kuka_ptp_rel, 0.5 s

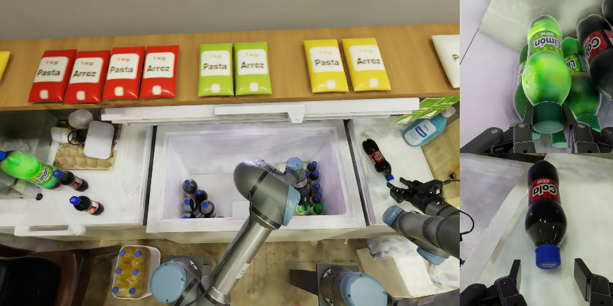R joints -126 -113 -139 14 131 -48, 408 -553 575, 71 29 -64, 38 -92 0, 55. L joints -123 -163 -80 -39 58 -70, 383 -273 212, -43 -35 -83, 63 -77 0, 31. Camera 66 84 1634, 39 5 -92, 5 -100 -3

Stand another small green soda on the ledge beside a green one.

R: PTP_REL {A1 2.27, A2 -4.05, A3 1.22, A4 4.17, A5 -0.94, A6 1.95}
R: GRIP(45.2)
L: PTP_REL {A1 -1.89, A2 -2.00, A3 2.74, A4 0.42, A5 0.49, A6 -2.38}
L: GRIP(22.1)
